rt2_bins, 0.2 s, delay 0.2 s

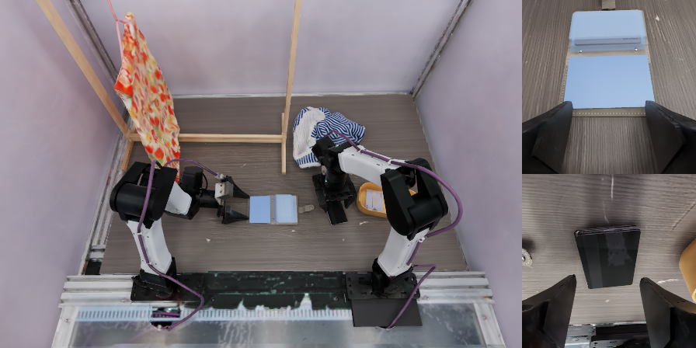R 244 -201 35, 2 -10 -99, 17 -98 10, 62. L 249 86 29, 0 -98 -19, -100 0 0, 71. Camera -169 20 968, 50 1 -87, -1 -100 -2

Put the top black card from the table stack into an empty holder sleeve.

0 128 128 124 128 127 128 77 128 128 128 128 128 128 50
